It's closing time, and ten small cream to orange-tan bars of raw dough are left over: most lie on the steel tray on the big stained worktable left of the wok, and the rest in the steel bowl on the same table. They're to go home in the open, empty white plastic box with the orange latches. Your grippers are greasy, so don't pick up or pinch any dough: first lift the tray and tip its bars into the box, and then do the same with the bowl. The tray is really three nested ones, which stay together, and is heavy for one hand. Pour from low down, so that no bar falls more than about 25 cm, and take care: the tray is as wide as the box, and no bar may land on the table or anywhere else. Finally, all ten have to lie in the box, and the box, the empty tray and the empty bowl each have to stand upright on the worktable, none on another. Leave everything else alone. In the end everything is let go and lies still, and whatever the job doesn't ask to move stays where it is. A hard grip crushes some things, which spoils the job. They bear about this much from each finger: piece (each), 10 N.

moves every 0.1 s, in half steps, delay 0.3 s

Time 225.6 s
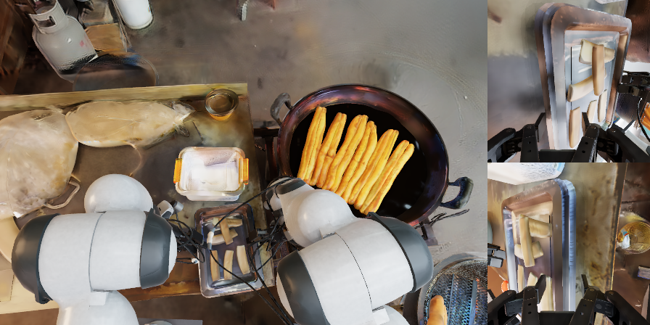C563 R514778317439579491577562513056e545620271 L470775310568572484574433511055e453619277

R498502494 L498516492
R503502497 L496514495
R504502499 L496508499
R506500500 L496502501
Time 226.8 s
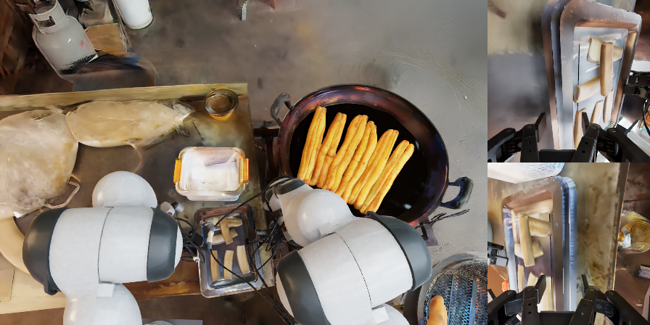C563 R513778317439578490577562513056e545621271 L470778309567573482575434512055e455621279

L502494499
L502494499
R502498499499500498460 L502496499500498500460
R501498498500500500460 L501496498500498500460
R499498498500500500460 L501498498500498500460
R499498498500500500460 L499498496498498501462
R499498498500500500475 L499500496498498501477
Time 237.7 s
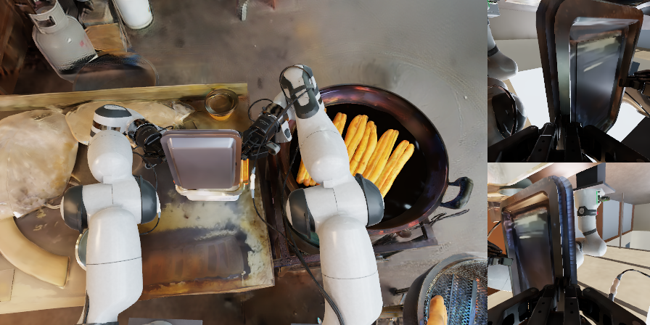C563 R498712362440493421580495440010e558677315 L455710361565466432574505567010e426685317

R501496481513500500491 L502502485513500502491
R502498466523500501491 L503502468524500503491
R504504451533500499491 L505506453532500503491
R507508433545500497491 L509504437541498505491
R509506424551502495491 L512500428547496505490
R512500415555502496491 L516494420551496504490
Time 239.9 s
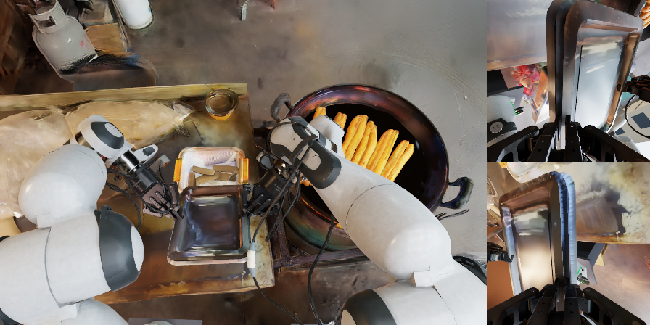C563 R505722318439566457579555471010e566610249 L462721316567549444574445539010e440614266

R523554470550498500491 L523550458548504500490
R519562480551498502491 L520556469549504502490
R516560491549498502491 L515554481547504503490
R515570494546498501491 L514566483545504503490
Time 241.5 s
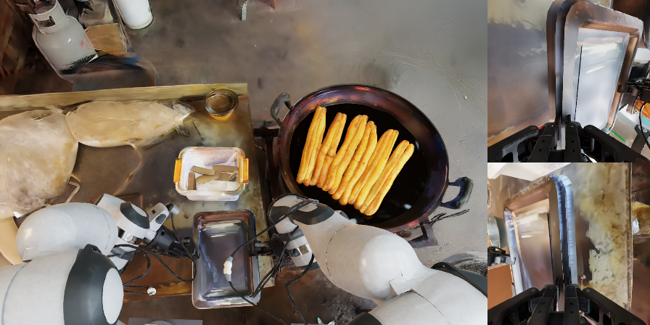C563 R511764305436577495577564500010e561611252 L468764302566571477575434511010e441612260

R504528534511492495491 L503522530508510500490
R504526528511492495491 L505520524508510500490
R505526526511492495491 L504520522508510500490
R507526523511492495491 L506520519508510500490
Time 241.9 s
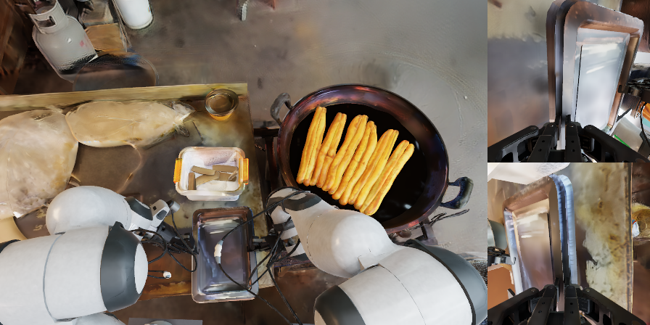C563 R510768309436577494577564500010e555613259 L467767306566572477575435511010e445614268

R507526523510492493491 L506520519508510498490
R506524521510492493491 L505518517508510498490
R506518519510492493491 L507514517508510498490
R506514519511492495491 L506508515508510498490
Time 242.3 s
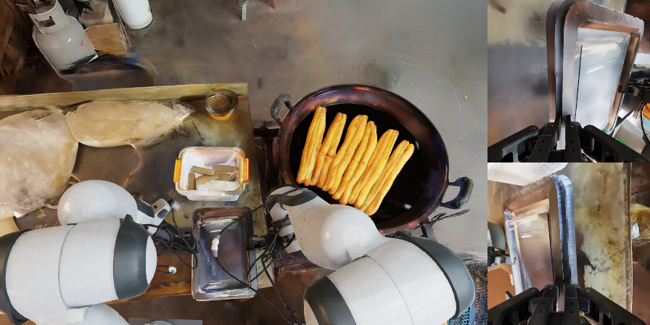C563 R510771310436577494577564500010e553615262 L467770307565572477575435511010e448616272

R505510517511492495491 L506506513508510498490
R505508515511492495491 L505502511510510497490
R506508515511492495491 L505502511510508497490
R506508513511494495491 L507502508508508498490
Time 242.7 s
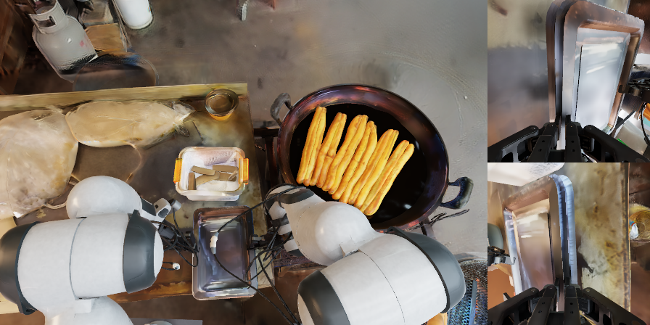C563 R510772311436577494577564500010e551615264 L467772308565572476575435511010e449617274

R507508508507496494491 L506502507506506498490
R505506503505498494491 L504500505
R502506499
R501504498
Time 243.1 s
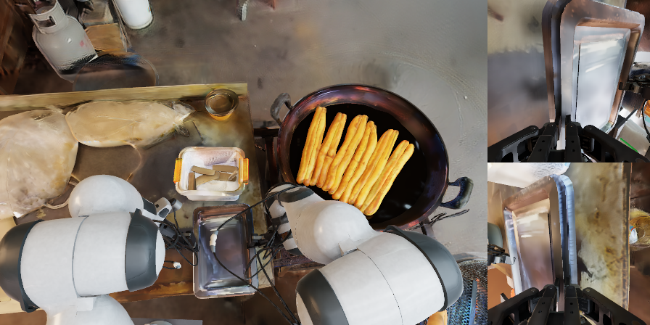C563 R510772313437577496577564504010e551616264 L467772309565572477575434507010e449618275

R501504498 L502496499
L502496499
L502496499
L502496499
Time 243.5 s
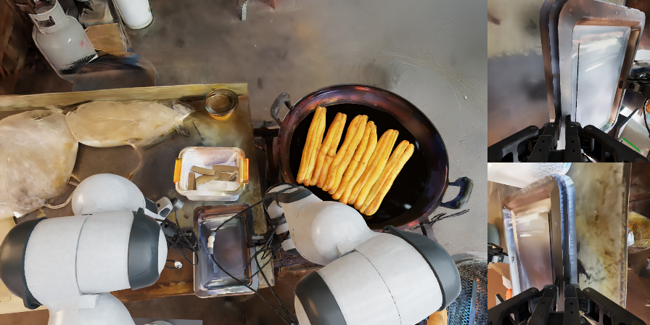C563 R511773313438579496578562507010e550616264 L467772309565572476575434505010e450618276

L502496499
L502496499
L502496499
R502508499 L502504499
R502516499 L502512499
R500522500 L502518499
R500524500 L499524498
R496522501 L497524497
R494520500 L495528497
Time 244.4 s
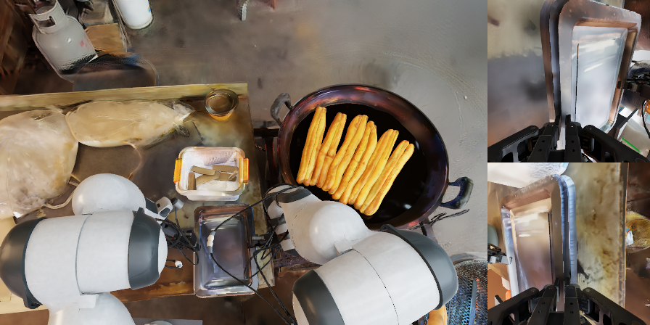C563 R511774313439579497579561505010e549616265 L468773310565572477575434505010e450619276

R492518502 L494528500
R492516502 L492526500
R490514503 L492526500
R490508503499498502540 L492520500499502502540
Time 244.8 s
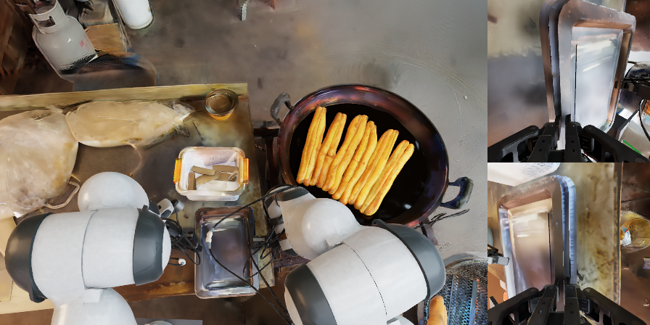C563 R512777312439579497579561506010e547618267 L469775309566572478574433505009e451619278

R492506502499498502540 L492518500499502502540
R492508502499498502540 L492518500499502502540
R496508501499500502536 L489518499497502505535
R501508498498500501524 L480520497497502505522
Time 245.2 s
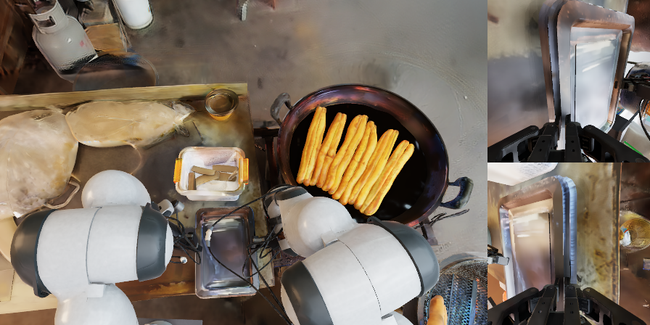C563 R511778313439579497579561506020e546619268 L469776309566572478574433505021e452620279

R505506496498500501511 L478522496498500507509
R504502499 L478522496498500507500
R504498501 L478520496497500505500
R503496503 L483516499
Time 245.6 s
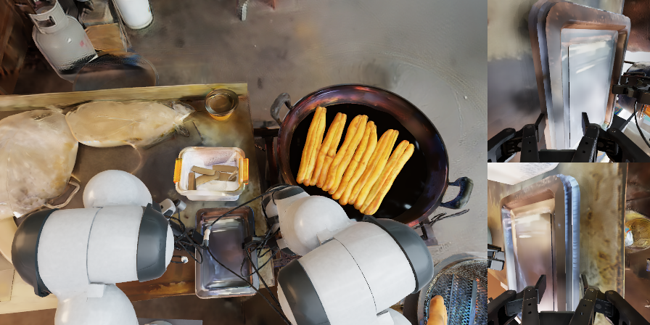C563 R510779313439579496579561506056e545620269 L470775310567571478573432505056e452621280

R502496501 L487512500
R502496501 L492506500
R499496498
R499496498
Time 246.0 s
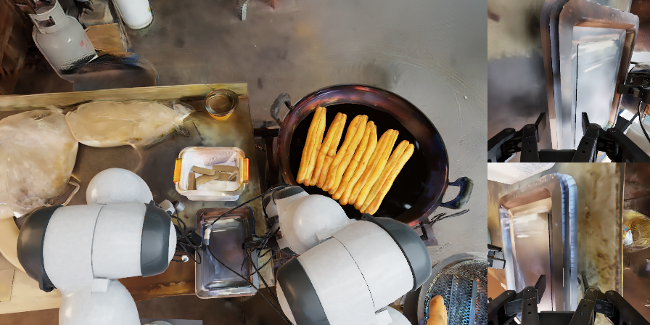C563 R511780313439579496579562505056e545620270 L469778309566572477574433506056e452622281

R499496498 L500494500
R499496498 L502494499
R499496498 L502494499
R499496498 L504494499
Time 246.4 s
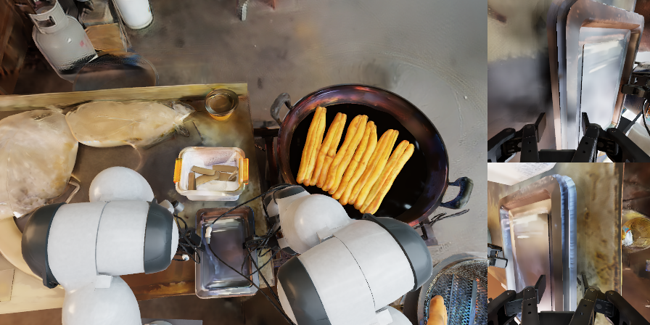C563 R511780313438579496578562506056e545620270 L468779309565572477575434506056e453622282

R499496498 L504494499
L504494499
L504494499
L504494499
L504496499
L503496497
L501498496
L501498496
L500500494
L500500494
R503500497 L501500496
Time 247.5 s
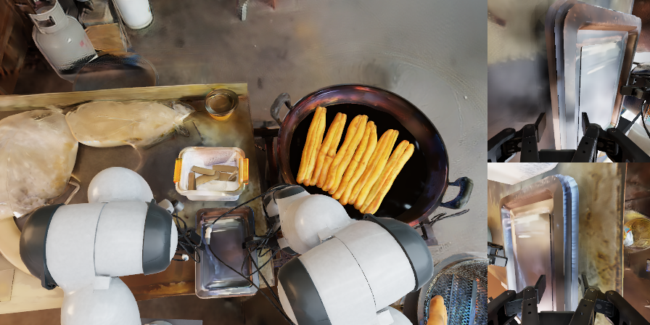C563 R510779313438579496578562506056e545620270 L468778310566572477575434505056e453622282

R503500497
R503500497
hold
hold
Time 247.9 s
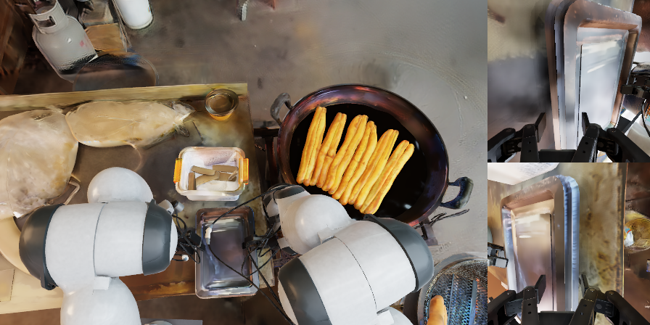C563 R510779313438579496578562506056e545620269 L468778309566572477575434506056e453622282

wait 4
R509488502 L488484503
R515476502 L477466507
R526456503 L456438515
R533438505 L442416523500498500500
R539426505 L421396529504500499500
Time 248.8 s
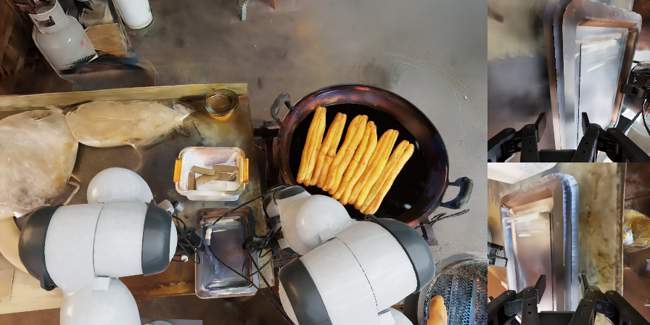C563 R511779312439579495579561506056e547618268 L467777309565572476575434504056e451621280

R541418505 L405384532508502498500
R540422503 L387386535510504499500
R538428501 L374390539511506501500
R535440500 L362404541511508503500
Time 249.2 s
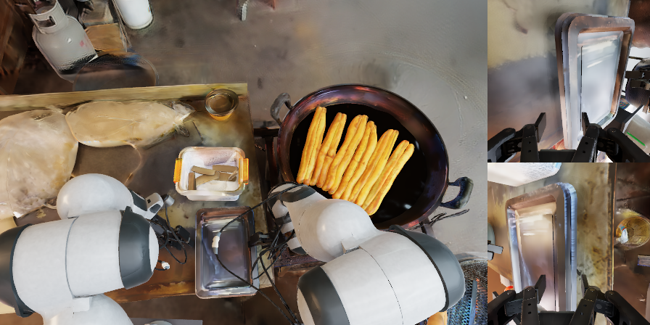C563 R517771313440580494579561506056e554615262 L455766311561575474578437501056e444616271

R535450498 L354416541512512505500
R533460499 L347430539511514507500
R532466501 L342442536511518507500
R530472504 L335454534511522507500
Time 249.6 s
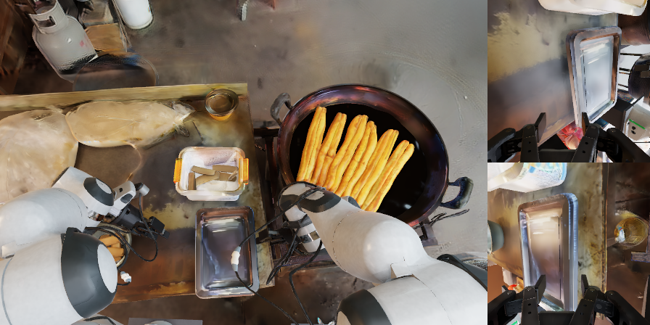C563 R523761313439579495579561506056e565611252 L436752316558578478579439492056e435612260

R530474504 L330464531511524509500
R530476504 L323480529510528512500
R532476501 L320492526508530512500
R534474501 L322508525506534515500
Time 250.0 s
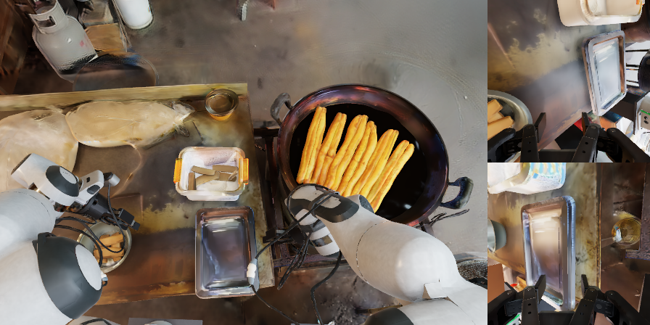C563 R528757313439579496579561506056e570609246 L414744321552583481581444480056e432612258

R534472501 L321520523505534515500
R538466501 L337540519503534516500
R542460502500502506500 L353556516502534514500
R544454502500502506500 L389576512500532513500
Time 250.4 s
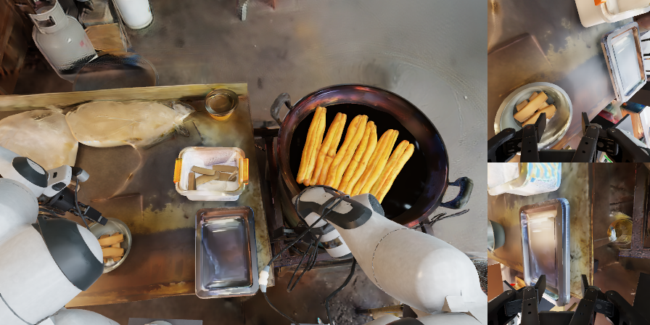C563 R534755313440580496580560506056e574609242 L389741324543589483581454465056e431615266

R544450502500502506500 L422588511501528510500
R536452502 L457586509500520506500
R528456502 L479578508501514502500
R513470502 L491556511500508500500
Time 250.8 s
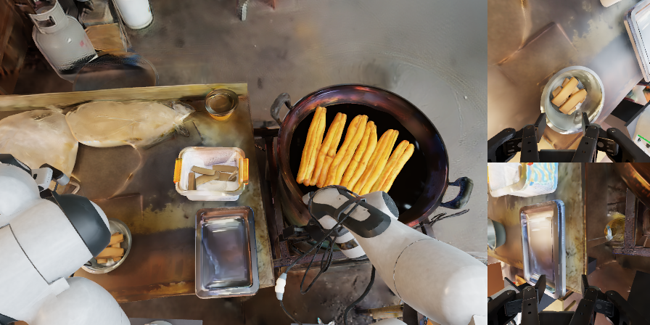C563 R540751313440580495580560506056e577609237 L372747324534592481579461453056e429619275

R504480501 L495540512
R500490500 L497526511
R498494501 L499522511
R498494501 L498520509503502495500
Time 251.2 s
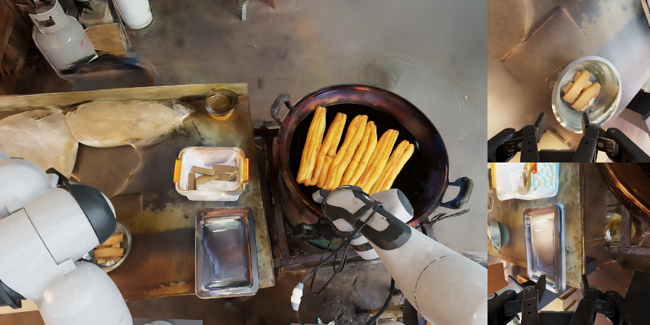C563 R545746313439579497579561506056e580610231 L369755324529593477577463448056e429623282

R499494502 L498520509503502495500
R501494502 L496518507
R501496504 L493514506
R504496505 L493508506
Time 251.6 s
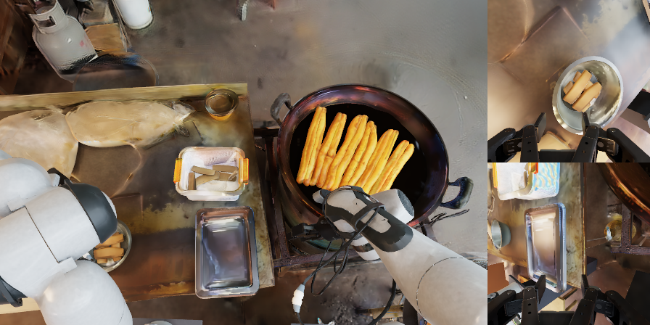C563 R544746313439579496579562506056e581610230 L369756325530593478576463447056e429623283

R502496508 L496502507
R502498506 L497498505
L501496502
L502494499
